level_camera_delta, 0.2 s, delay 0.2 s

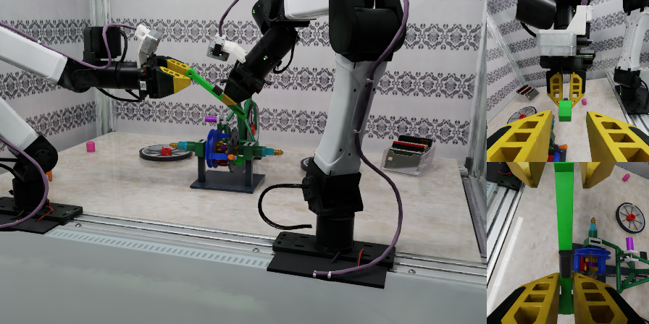R -30 173 1123, -61 74 28, 13 -25 96, 9. L -113 133 1121, 99 1 -15, -14 24 -96, 30. Camera 398, 0 27 96, 100 -1 0

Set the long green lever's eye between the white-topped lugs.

R500500500500500500491 L505491501501499497501
